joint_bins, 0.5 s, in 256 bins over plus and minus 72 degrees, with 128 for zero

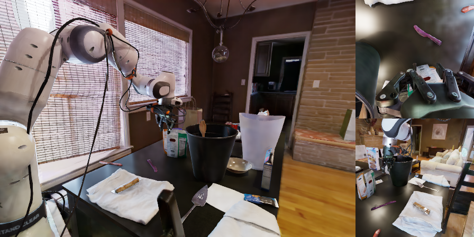R joints 2 23 9 -101 6 131 -3, 669 150 236, 9 17 -98, -18 97 15, 52. Camera 12 -601 533, 70 68 -22, 70 -71 1

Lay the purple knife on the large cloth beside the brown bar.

133 142 133 125 109 138 93 149
